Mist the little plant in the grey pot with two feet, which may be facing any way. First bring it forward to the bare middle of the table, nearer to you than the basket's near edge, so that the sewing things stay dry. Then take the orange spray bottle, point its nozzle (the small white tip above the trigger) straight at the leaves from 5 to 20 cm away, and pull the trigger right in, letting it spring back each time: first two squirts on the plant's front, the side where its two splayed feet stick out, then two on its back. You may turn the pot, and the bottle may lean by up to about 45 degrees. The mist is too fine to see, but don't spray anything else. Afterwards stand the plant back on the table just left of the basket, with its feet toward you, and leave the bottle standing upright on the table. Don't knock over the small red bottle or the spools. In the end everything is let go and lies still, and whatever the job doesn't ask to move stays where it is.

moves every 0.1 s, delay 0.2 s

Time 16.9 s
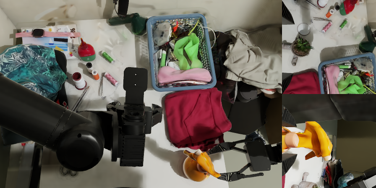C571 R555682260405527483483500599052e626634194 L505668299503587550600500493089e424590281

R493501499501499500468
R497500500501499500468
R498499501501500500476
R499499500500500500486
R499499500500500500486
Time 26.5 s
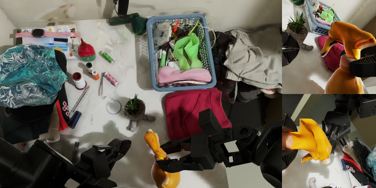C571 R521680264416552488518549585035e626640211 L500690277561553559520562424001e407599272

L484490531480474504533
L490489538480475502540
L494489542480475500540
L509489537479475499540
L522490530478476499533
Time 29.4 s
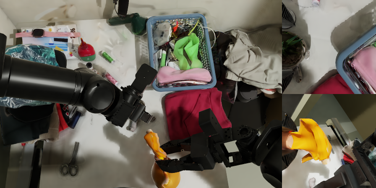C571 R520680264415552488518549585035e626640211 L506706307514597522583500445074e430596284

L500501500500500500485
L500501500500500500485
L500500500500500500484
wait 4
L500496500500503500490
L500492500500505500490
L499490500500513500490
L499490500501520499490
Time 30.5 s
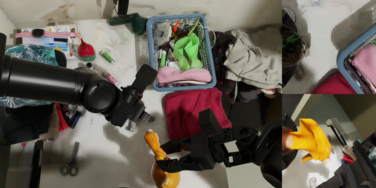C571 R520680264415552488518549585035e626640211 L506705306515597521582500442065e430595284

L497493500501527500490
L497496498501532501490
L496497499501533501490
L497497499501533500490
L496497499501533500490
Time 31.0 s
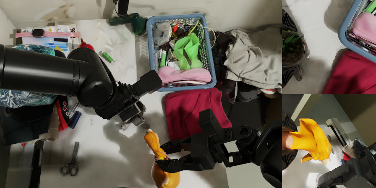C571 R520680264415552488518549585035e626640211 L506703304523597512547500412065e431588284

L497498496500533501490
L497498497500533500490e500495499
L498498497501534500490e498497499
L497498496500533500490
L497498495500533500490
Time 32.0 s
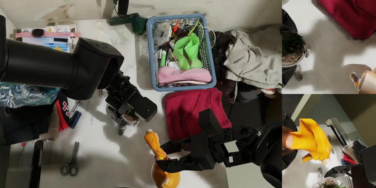C571 R520680264415552488518549585035e626640211 L502703299518597481429500430065e436583284

L500498498500533499490
L499499499500533500490
L499499499500533500490e512520503
L500499498500532499490e510522502
L502499497499531498490
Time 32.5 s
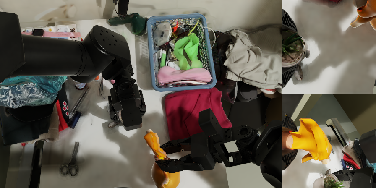C571 R520680264415552488518549585035e626640211 L500703297503597474401499485065e441589286

L502498498500526499490
L502499500500520499490
L502503500500511500490e501519499
L503507500500503500490e494523499
L504508497
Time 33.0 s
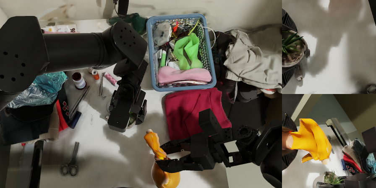C571 R520680264415552488518549585035e626640211 L498704296490597476406498534065e448597287

L503504499
L502501500500500499524
L502501500500500499524e496506499
L502500500500500500520e496506499
L502499500500500499509
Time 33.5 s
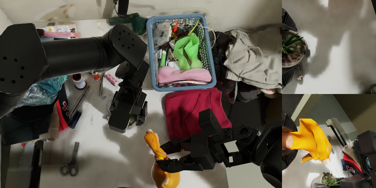C571 R520680264415552488518549585035e626640211 L499706296491597476406500534079e447602287

L501498500
hold
hold
hold
hold
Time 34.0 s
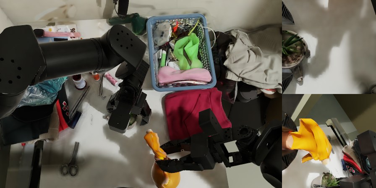C571 R520680264415552488518549585035e626640211 L499706296492597476406500534088e445603286

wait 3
R503500499500498500490 L502486503500499500500
R505500498500495501490 L503471506
R507501499500495500490 L504466507499495497500
R507502498499495500490 L503469503498491494500e474491498
R507501498499494500490 L502475497496484491500e459496494
R507502499500494500490 L505478490494480487500
R506501499500494500490 L502482485493476485500
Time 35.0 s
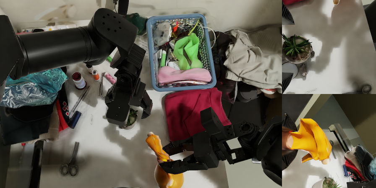C571 R523679263416551480510550586035e628637213 L500693297500596473403507523088e437598285

R507502498499495500490 L502484482493472483500
R505501500 L501488479493471482482
R502502501 L501490477494471481482
L500494476495471481460
L501496474495471481462
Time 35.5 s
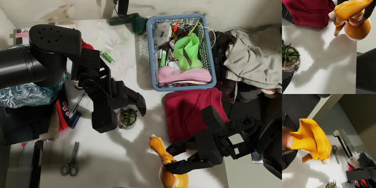C571 R525680262418550473503551586035e629635216 L503684290547585476414539468076e407599270

L501499472496471481460
L500502472497471481460
L500507470498472480462
L500511469498472479474
L501515470497474481489
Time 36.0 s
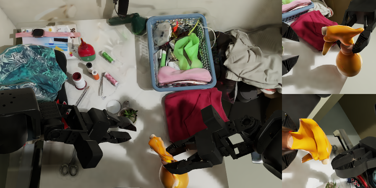C571 R525680262418550473503551586035e629635216 L504682281578563506456561434019e387606247

L501517472498477484500
L506515482498486490500
L511514489497493495500
L508507498500497498500
L502504498
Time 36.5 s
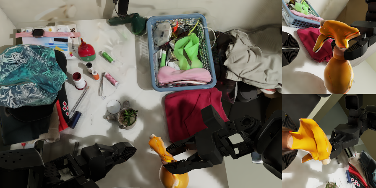C571 R525680262418550473503551586035e629635217 L506688272584539538502567426000e383615236

hold
hold
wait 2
L513505503499501501500
L526510506498502502500
L530511508
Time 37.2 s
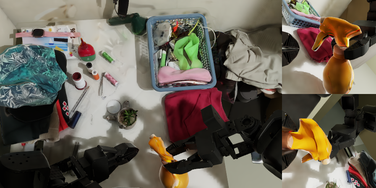C571 R525680262418550473503551586035e629635217 L509690272583540539503566425000e386619240

L525510508
L516507506
L511500500
L510495496
L512491493
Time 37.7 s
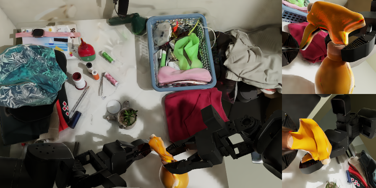C571 R525680262418550473503551586035e629635217 L519694275583541537501566425000e394625249

L511491492
L513488490
L515485489
L512487492
L507493495
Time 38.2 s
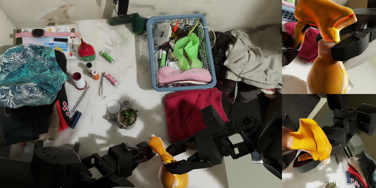C571 R525680262418550473503551586035e629635217 L523692273582542538501566425000e396627251

L505494495
L505494495
L505494496
L505494496
L505494496
L505494496
L505494496
L505494496
L505494496
L505494496
L505494496
L498499500
L492504505
L487510509
L483515513
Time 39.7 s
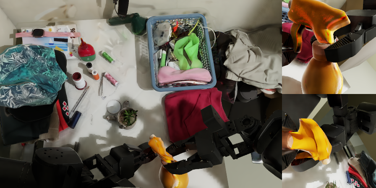C571 R525680262418550473502551586035e629635217 L524691272583541537502566425000e396627251

L487512509
L492509504
L496505503
L497504503
L500501500
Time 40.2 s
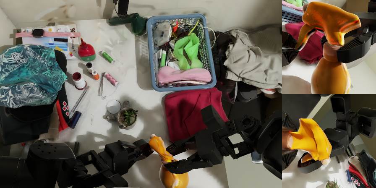C571 R525680262418550474503551586035e629635217 L520693275584539537502566425000e394625250

L504497497
L507495495
L510492493
L511490493
L510490494
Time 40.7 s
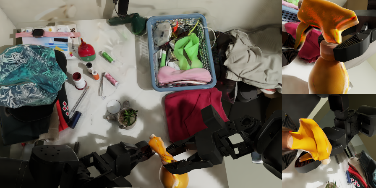C571 R525680262418550473503551586035e629635217 L522692273583541537501566425000e395626251

L506495496
L505494496
L505494496
L505494497
L505494497
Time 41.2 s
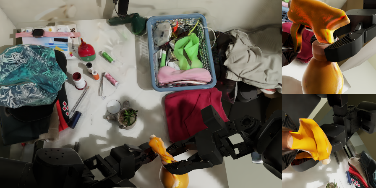C571 R525680262418550473503551586035e629635217 L524691272582542538501566425000e396627251

L504494497
L504494496
L505494496
L505494497
L504494497
L504494496
L505494496
L505494497
L498500501
L492505506
L485509509
L480513512
L475506503
L470499495
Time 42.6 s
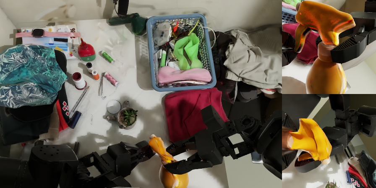C571 R525680262418550473503551586035e629635216 L521692275584539537502566425000e393624248

R495499498508500505490 L471494495499503504500
R491499497516500509490 L474493497498507507500
R491501492517500510490 L480493505498514513514
R491501493516500511490 L485494510497520517506
R491501494516499511490 L489491522498524518522
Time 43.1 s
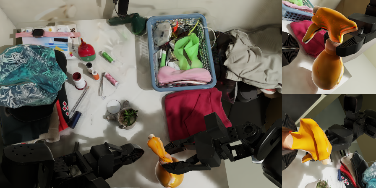C571 R523680263413546482499536593035e630634210 L510690269584547526489563423001e387616243

R491502495516498511490 L490494528499526519518
R491502494515498512490 L491494536501526519540
R491503494514498511490 L492495539501526519540
R495508496507499507490 L492496543501526520540
R498511498502499503490 L492497546501525520540
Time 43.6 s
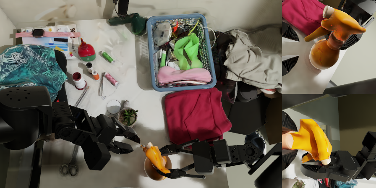C571 R518679261405531491492504600035e626637199 L506687275566573483435545438036e394605257

R499510500 L493498550502525520532
R499505499 L493499551503525520520
R499502499 L495500547503522519509
L496502541502519517500
R499500499500500500514 L497508526502511510500
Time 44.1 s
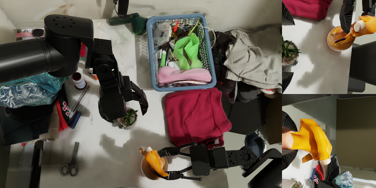C571 R517683260404527492491500600035e623641197 L501685294520589459403514482087e422600280

R499500499500500500511 L498513514501503505500
R499500499500500500508 L496509506500500503500
L498503504
L497500504
L498500504
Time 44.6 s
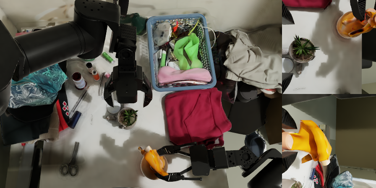C571 R517683260404527492491499600044e623641197 L500688301501591458400501499089e440603286

L498500504
L498500504
L498500503
L498500502
hold
hold
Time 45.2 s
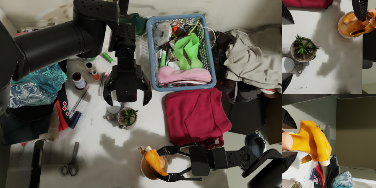C571 R517683260404527492491499600044e623641197 L500688302502591459400501498089e440603286

hold
R511497501 L499512495
R521494501 L498523490501501501500
R527494503 L498528485
R528494503 L500526485
R528494503 L500525487
R527495503 L500524488
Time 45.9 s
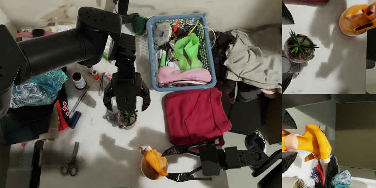C571 R525681260404526491491500600044e626636197 L499697299501592460400500498089e440606285

R517498502 L501517490e497516496
R507500502 L501511493e496514496
L502505496499499499460
L501501498500500499460
L501500500500500500465
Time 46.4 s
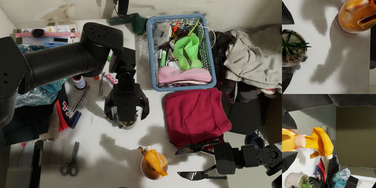C571 R532679261404527492491500600044e629631196 L499705295500591460400499498086e439612284

L502500499500500500482
L502500499500500500485
L501500499500500499485
L500500499500500499484
hold
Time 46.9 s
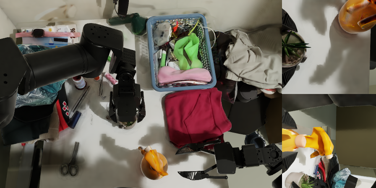C571 R533679261404527492491500600044e629631196 L499706295500591460400500498065e439612284

hold
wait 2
L501492501500499500490
L501485503500497500490
L501482510500492500490
L501484514500486500490
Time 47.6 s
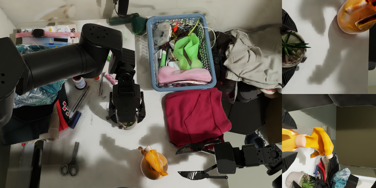C571 R533679261404527492491499600044e629631196 L499704295501591459400500497065e437612284

L502486520501479500490
L503487524501475500490
L503487526500473500490
L503488526500472500490
L503490527501472500490
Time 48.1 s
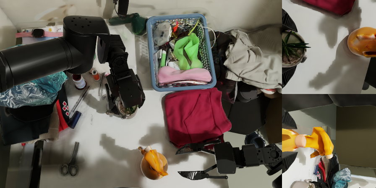C571 R533679261404527492491499600044e629631196 L501697304515591462407500463065e430607283

L503491526501472500490
L503492526500471500490
L502493526500472500490
L502495527500472500490
L503496527501472500490
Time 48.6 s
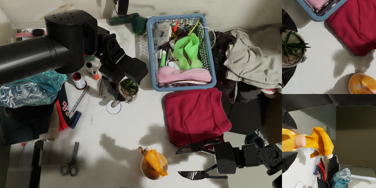C571 R533679261404527492491499600044e629631196 L502694318532592475439499421065e423604281

L503498526501472500490
L503499525500472499490
L503501525500471499490
L503502526500471500490
L504504525500472500490
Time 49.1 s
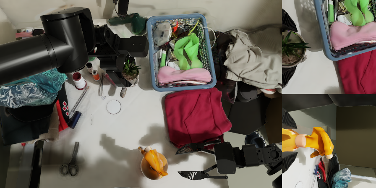C571 R533679261404527492491499600044e629631196 L502693332540592496489500401065e422605280

L504505526500472499490
L504507526500472499490
L504508526500472499490
L504509526499471499490
L503510526499471499490
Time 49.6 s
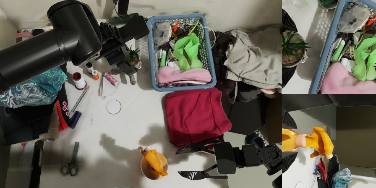C571 R533679261404527492491499600044e629631196 L503696347536592517540501408065e428612281

L503511521499476499490
L503513517499481499490
L502513509500490499490
L501512502500497499490
L500509501
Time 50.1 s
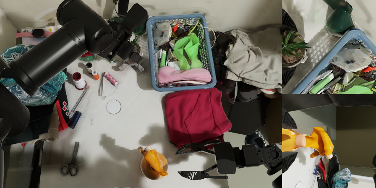C571 R533679261404527492491499600044e629631196 L503702357527591530574501433065e439620281

L500507501
L501503500500500500516
L500501501500500500516
L500500501500500500514
L500500500500500500507
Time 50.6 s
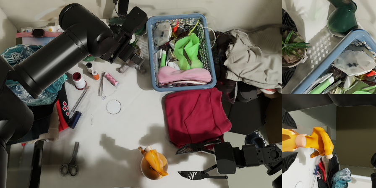C571 R533679261404527492491499600044e629631196 L503706358527591531575500434074e440622281

hold
hold
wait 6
L498491497
L495483495
L492472494
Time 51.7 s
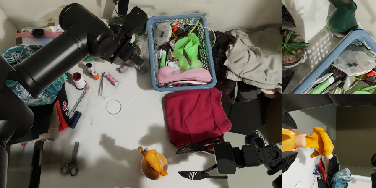C571 R533679261404527492491499600044e629631196 L503705357527591530575500434080e440622281

L491466491
L491461490
L491459489
L490461490
L490464491e481479500
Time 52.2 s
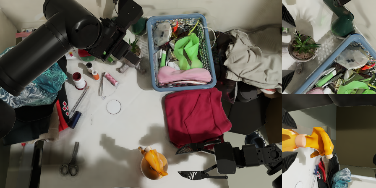C571 R533679261404527492491499600044e629631196 L499690352526592530575500434080e431618280

L493473493e484478501
L492479497
L496490498
L499497500
hold
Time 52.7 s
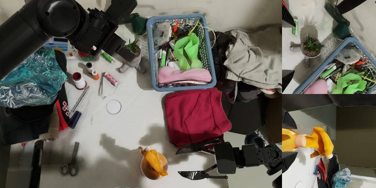C571 R533679261404527492491499600044e629631196 L495676348527591531575500434080e424611280

hold
hold
hold
hold
hold
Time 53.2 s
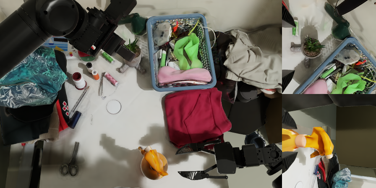C571 R533679261404527492491499600044e629631196 L495676348527591531575500434080e423611280

hold
hold
hold
hold
hold
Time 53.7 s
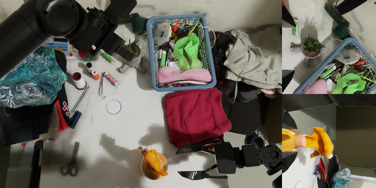C571 R533679261404527492491499600044e629631196 L495676348527591531575500434080e423611280

hold
hold
hold
hold
hold
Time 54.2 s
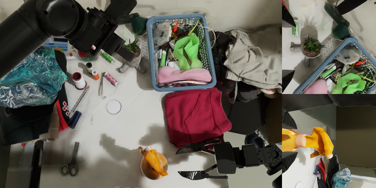C571 R533679261404527492491499600044e629631196 L495676348527591531575500434080e423611280

done
